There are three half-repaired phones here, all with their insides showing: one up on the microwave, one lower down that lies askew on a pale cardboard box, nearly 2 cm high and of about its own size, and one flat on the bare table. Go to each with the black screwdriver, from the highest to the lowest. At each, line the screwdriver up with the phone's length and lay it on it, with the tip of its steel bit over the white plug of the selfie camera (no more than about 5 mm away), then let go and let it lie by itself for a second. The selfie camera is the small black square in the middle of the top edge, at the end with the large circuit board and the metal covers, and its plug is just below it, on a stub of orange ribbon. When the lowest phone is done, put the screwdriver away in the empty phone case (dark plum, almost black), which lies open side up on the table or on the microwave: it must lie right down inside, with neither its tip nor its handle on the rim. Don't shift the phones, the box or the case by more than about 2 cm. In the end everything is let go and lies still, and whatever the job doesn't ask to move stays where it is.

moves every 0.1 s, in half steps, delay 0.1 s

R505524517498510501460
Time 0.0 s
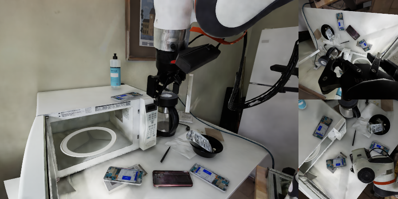C517 R514541368505594535428527436089e627460317

R509548535497520503460
R508548537497520503460
R509560549495526505461
R508564554495530505471
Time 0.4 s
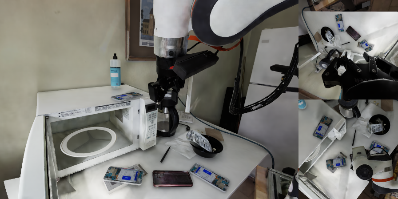C517 R516547372507594532422525442056e625459318

R510572560496534507480
R506554546497526505490
R507558548497526505500
R506560552498528507500
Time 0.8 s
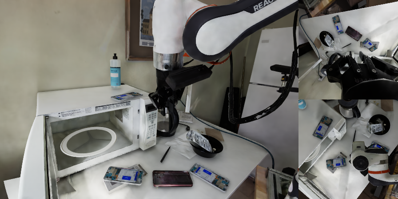C517 R518556379510596527414522453036e620459322

R510568561498532507500
R507554550500524506500
R508558552500526506500
R508562554500528506500
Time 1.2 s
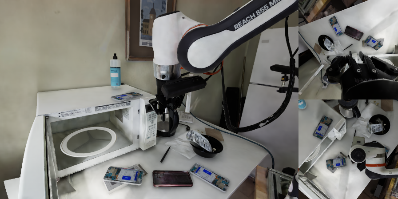C517 R519565386510597524408518465036e616458327

R510570560500532506500
R508554547501524504500
R507558550500526506500
R508562552500528506500
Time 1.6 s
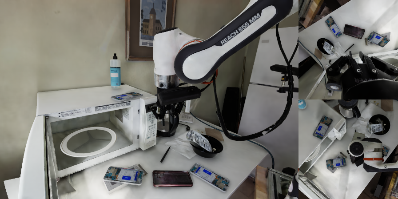C517 R521574392511597521404516477036e611459332

R510570560500532508500
R509556549502524506500
R509560549502526506500
R508564552500528506500
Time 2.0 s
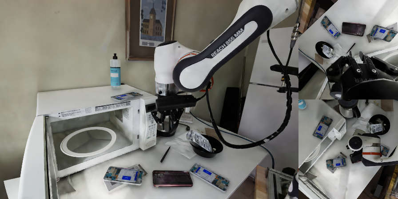C517 R523583399511598518401513491036e607460339

R509572558500532508500
R506556546500524506500
R505562548502526506500
R503564551502528506500
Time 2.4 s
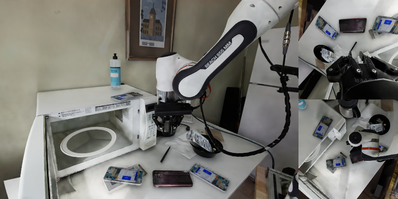C517 R525593405510598515401510504036e603462346

R503572557502532508500
R500556548502524506500
R499562550500526506500
R497566552500528508500
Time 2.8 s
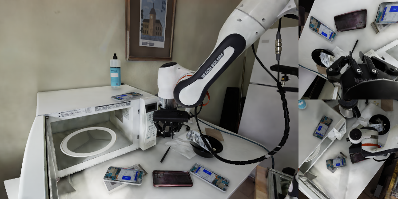C517 R527602411509599514402507518036e600465354

R496570555502530508500
R498560546502524506500
R496556540502522506500
R493550535502520506500
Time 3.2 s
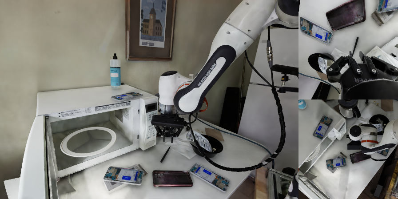C517 R528611416508599512405504530036e596468361

R492544531503518505500
R493538529503516503500
R492532525503512503500
R492526523503510503500
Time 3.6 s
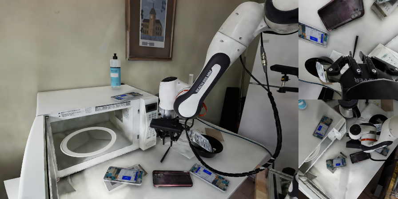C517 R528617419507599511407503538036e594471366

R493522520503508503500
R493520519505508503500
R493520519505508503500
R494518516504508501500
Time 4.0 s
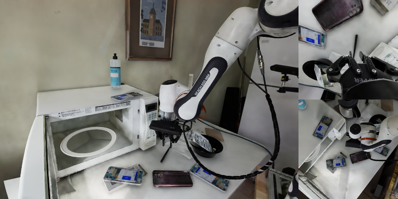C517 R528620420506599511409501541036e593473368

R493514514502506501500
R493508512
R491504513
R493502512
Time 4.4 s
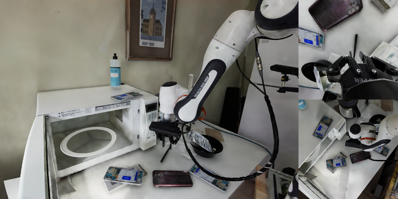C517 R528622421506599511410501543036e592474369

R492500510
R494500510
R497502505
hold
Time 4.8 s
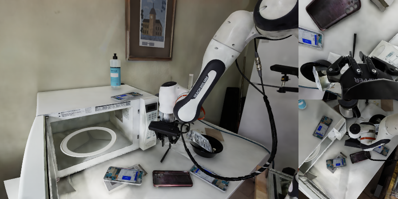C517 R527622422506599512410500544036e591474370

hold
hold
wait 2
R501518502
R501534502
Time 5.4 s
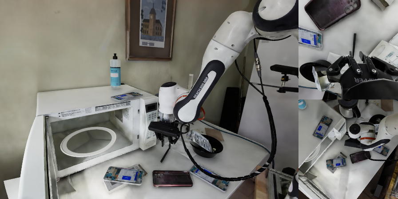C517 R527623422506599512410500544036e591475371

R501546502
R499548502
R499542502
R497534505
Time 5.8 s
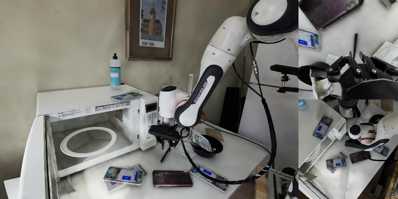C517 R528629422506599512410500544036e589478373

R497526505
R497520503
R497520503
R497520503
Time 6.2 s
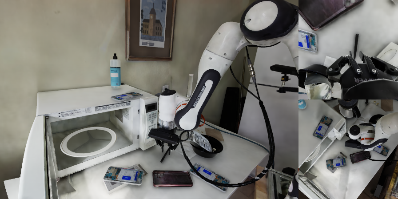C517 R527633423506599512410500544036e587480375

R499516502
R499510502
R498504501
hold
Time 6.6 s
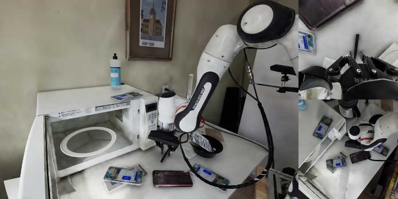C517 R527635423506599512410500544036e586482376

hold
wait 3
R502500499500500500464
R502500499500500500464
R502500499500500500467
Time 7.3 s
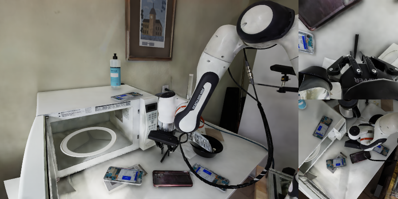C517 R527634423506599512410500544024e585482376

R500500500500500500477
R500500500500500500487
R500500500500500500491
R500500500500500500491
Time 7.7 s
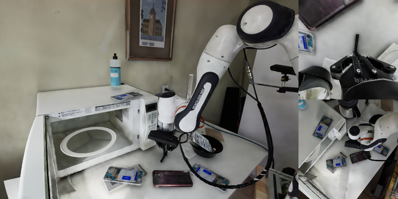C517 R527634423506599512410500544010e586481375

R500500500500500500491
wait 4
R500468492
R500434484500504500491
R495388472
R496350460499510498491
R499326451497510497491
R511364456497506497491
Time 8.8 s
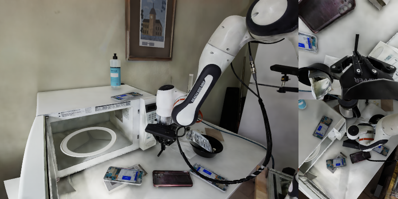C517 R522619422505599514412498548010e590475369

R515368455497504495491
R511370456495504495491
R500358452493506496491
R488344454493506498491
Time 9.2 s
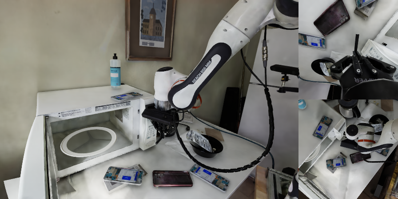C517 R520601418506599515414497552010e597467357

R478336456493506498491
R467334461493506498491
R460338465493504498491
R447346471491504498491
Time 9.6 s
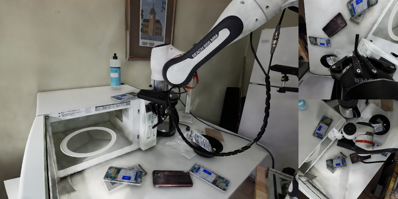C517 R515576415507599516417497556010e602462348

R436354478491506496491
R421366490489506497491
R405378500489508499491
R399412510487508499491
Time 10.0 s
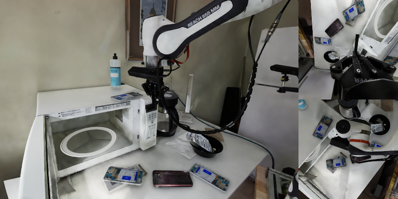C517 R505554415507598517419496558010e602462346

R398442521487508497491
R400466529487508497491
R422484525489504497491
R421496529491504496491
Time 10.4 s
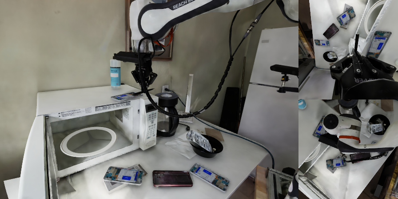C517 R492545419507599515421496562010e594466353

R419500532493504496491
R414500535493504496491
R425502528493504496491
R436514525491504496491
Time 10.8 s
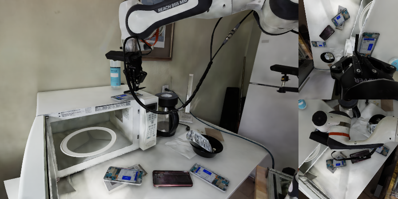C517 R482546424507599514423497563010e585473361

R447522520493502496491
R457524518493502498491
R464520512493502498491
R471516508493502498491
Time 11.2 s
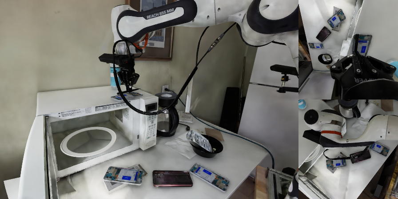C517 R475550428508599513424497565010e578480366

R478510504495500497491
R482508503495500497491
R485506500495500495491
R485506500495500495491
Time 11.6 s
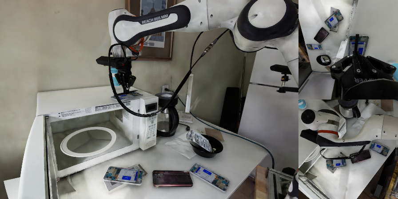C517 R472552430508599513425497566010e574484368

R485506500495500497491
R489506499495500497491
R495502495495500497491
R498500494495500497491
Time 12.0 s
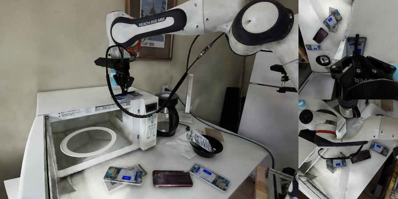C517 R470553431508599513425497566010e572486368

R502496491495498497491
R504496491495498497491
R504496491495498497491
R502496491495498497491
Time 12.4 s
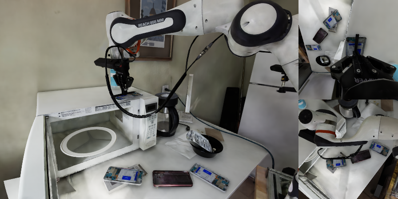C517 R470553431509599513425498566010e572487369

R500498492
R498500494
R497502497
hold
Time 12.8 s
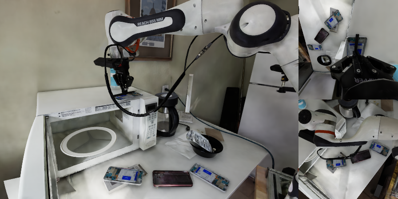C517 R470553431510599512425499566010e571488369

hold
hold
hold
hold
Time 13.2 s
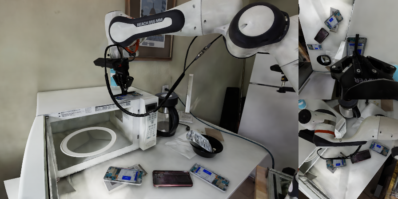C517 R470553431510599511425500566010e571488369

hold
hold
hold
hold
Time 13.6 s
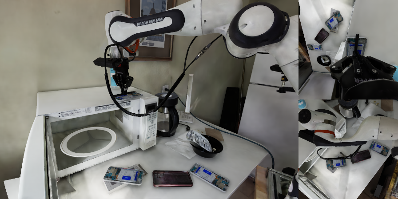C517 R470553430509599511425500566010e571488369

R501506502
R501510504
R499514504
R499512504
R499510504
R499506504
R499504504
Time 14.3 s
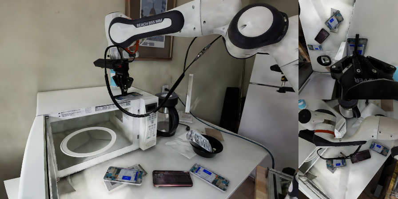C517 R470554430510599510425501566010e571489369

R499504502
R499504502
R497504503
R497504503
R497504503
R497502503
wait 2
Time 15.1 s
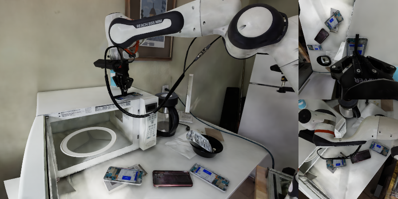C517 R470555431510599510425500566010e571489369

hold
hold
hold
hold
R502500499500500500527
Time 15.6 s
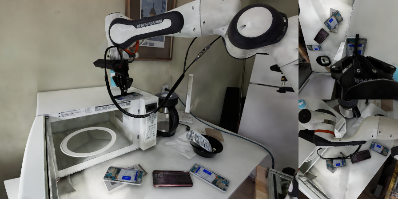C517 R470555431509599511425500566010e571489369

R502500499500500500527
R502500499500500500525
R502500499500500500516
R502500499500500500507
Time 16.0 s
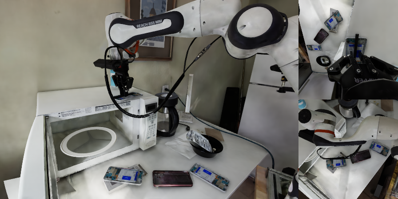C517 R470555431509599511425500566037e571489369

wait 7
R502500499
hold
hold
hold
hold
hold
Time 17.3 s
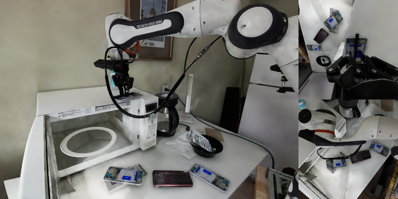C517 R470555431509599511425500566037e571489369

hold
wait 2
R500500500500500500464
R500500500500500500464
R499500498500500500467
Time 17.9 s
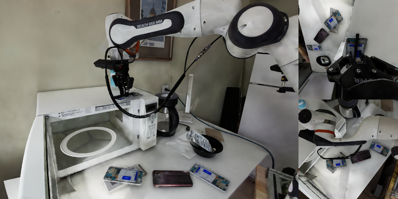C517 R470555431509599511425500566024e571488369

R499500498500500500477
R500500500500500500487
R500500500500500500491
R500500500500500500491
